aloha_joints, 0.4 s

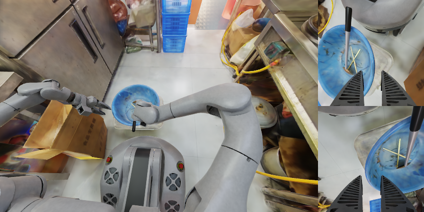R joints 53 -29 -122 -129 -25 -34 69, 499 -41 477, 49 -4 -87, 26 96 10, 52. L joints -43 86 105 -100 7 -42 -56, 467 302 483, 14 -35 -92, -54 76 -37, 51. Camera 125 -138 1208, 48 7 -87, 7 -100 -4
[-0.743, 1.502, 1.830, -1.751, 0.120, -0.725, -0.976, 0.42, 0.926, -0.511, -2.135, -2.255, -0.443, -0.596, 1.201, 0.43]

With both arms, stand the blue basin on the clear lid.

done
